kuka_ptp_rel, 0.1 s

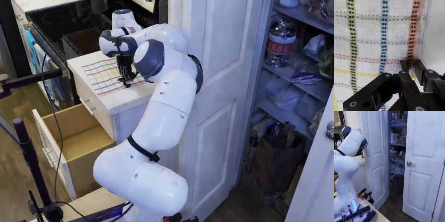R joints 27 52 54 -81 -42 114 -91, 662 -304 16, 3 0 -100, -100 4 -3, 18. Camera -499 248 877, 65 -43 -63, -55 -83 0

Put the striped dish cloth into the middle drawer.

PTP_REL {A1 -0.19, A2 -0.30, A3 0.28, A4 0.03, A5 0.13, A6 -0.16, A7 -0.15}
GRIP(0.1)
